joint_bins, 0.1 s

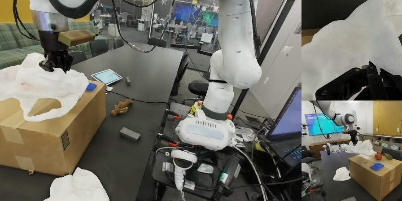R joints 20 19 6 -100 -3 120 21, 589 270 426, 0 0 -100, -10 100 0, 1. Camera 170 656 685, 18 -84 -52, -95 -29 14

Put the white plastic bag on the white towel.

129 128 128 128 128 128 127 0
